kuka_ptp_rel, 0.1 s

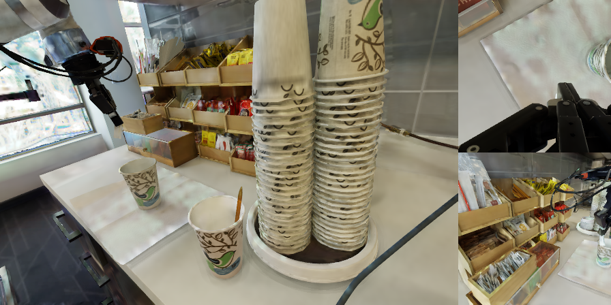R joints -91 50 125 -138 -56 100 -92, 437 109 211, 21 -14 -97, -49 -87 2, 1. Camera 203 -516 329, 66 64 -39, 65 -75 -12

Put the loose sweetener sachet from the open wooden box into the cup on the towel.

PTP_REL {A1 -0.79, A2 0.60, A3 0.28, A4 -0.39, A5 0.21, A6 -0.50, A7 0.70}
GRIP(0.0)
